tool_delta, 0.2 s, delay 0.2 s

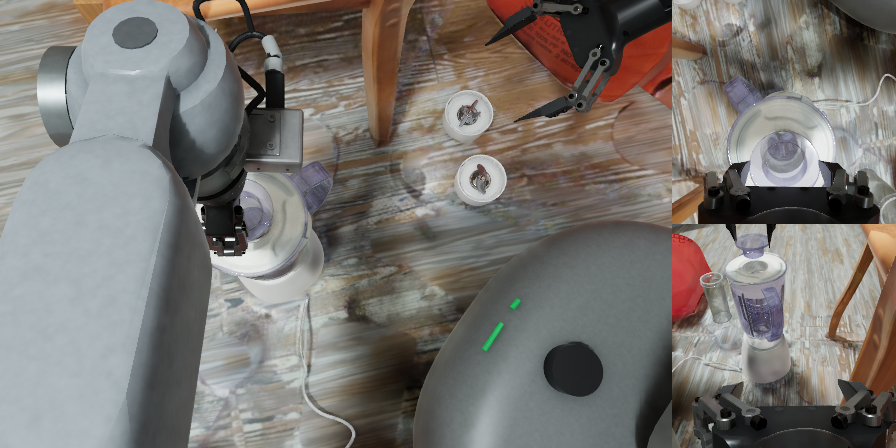R 190 617 286, -74 64 -22, -28 0 96, 96. L -101 607 134, 0 100 0, 1 0 -100, 69. Camera 1007, 0 98 19, 100 0 0

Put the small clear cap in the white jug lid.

R500500500500500500501 L502498512501500500459
